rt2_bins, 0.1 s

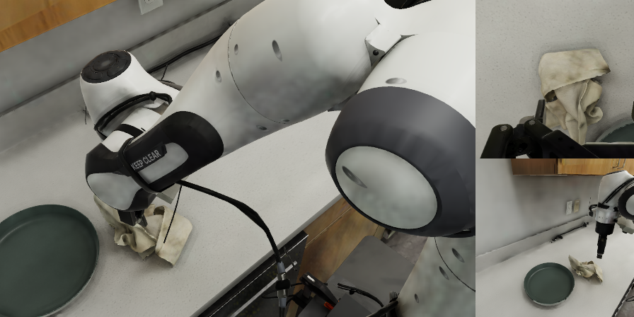R 492 33 349, -2 -6 -100, -30 95 -5, 88. Camera 41 302 1113, 42 -46 -78, -74 -67 0

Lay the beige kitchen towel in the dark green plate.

0 131 130 125 128 127 129 0
